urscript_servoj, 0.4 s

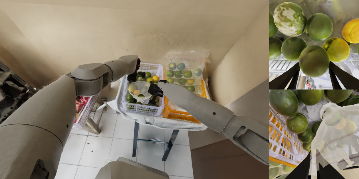R joints -52 -21 85 77 62 16 52, 617 80 152, 37 20 -90, 1 97 22, 8. L joints 61 23 -92 -34 0 23 61, 719 280 87, -2 12 -99, -99 -16 0, 59. Torso joints -207. Base. Head 17 57. Camera 137 77 888, 52 16 -84, 29 -96 0
servoj([-0.9135, -0.3604, 1.4787, 1.3462, 1.0777, 0.2788, 0.9025]) # right
rq_move(231) # right
servoj([1.0673, 0.3962, -1.6013, -0.5913, -0.0045, 0.4012, 1.0599]) # left
rq_move(87) # left
set_torso([-0.207])
set_base([0.000, 0.000, 0.0000])
set_head([0.3036, 0.9972])

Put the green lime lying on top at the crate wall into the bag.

rq_move(255) # right
servoj([1.1195, 0.4806, -1.6136, -0.8013, -0.0179, 0.4660, 1.1109]) # left
rq_move(202) # left
